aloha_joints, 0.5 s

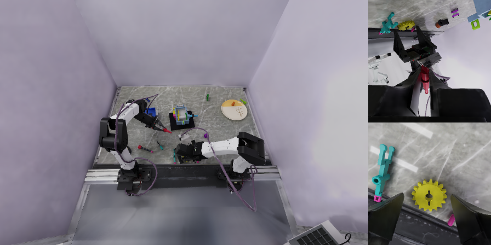R joints 75 91 47 -24 22 46, 116 -17 27, 46 24 -86, 43 -90 -2, 86. L joints -8 99 70 -69 50 -53, 240 125 158, -19 -74 -64, 80 -50 34, 13. Camera -196 22 937, 53 -3 -85, -2 -100 2
[-0.137, 1.729, 1.220, -1.198, 0.867, -0.930, 0.16, 1.317, 1.589, 0.816, -0.424, 0.392, 0.810, 1.00]

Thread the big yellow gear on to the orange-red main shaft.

[-0.137, 1.729, 1.220, -1.198, 0.867, -0.930, 0.00, 1.310, 1.606, 0.803, -0.416, 0.390, 0.803, 1.00]
